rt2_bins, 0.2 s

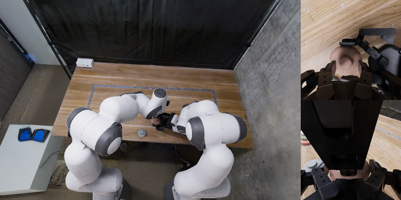R 431 -40 84, 39 82 -41, 90 -43 0, 75. L 428 -44 120, 1 0 -100, -44 -90 -1, 44. Camera -87 7 1215, 52 0 -86, 4 -100 2

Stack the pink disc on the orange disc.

0 128 128 128 128 128 128 150 129 128 128 128 128 128 124
